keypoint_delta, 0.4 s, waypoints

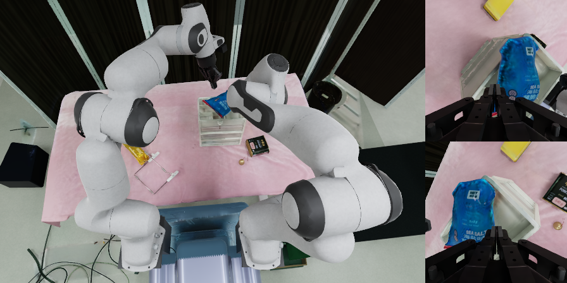R 120 843 622, -24 94 24, 66 34 -67, 1. L 15 842 722, 24 94 -23, 67 -34 -66, 1. Camera 1145, 1 88 47, 100 -1 0

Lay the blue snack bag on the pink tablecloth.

R499517504503501496497498502 L502516499496502503502499497
